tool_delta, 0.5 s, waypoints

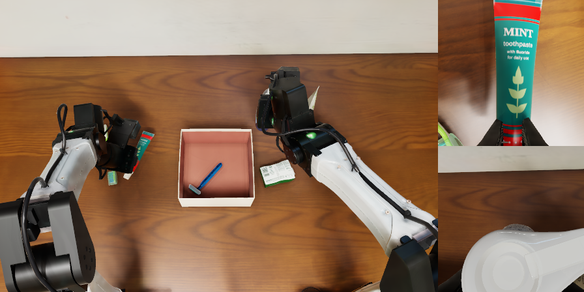R 137 655 400, -7 62 78, 100 5 4, 43. L -219 794 298, 25 94 24, 94 -18 -28, 15. Camera 857, 1 92 40, 100 -1 0

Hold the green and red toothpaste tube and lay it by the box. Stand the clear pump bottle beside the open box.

R573437440507507500457 L428429423512510471485
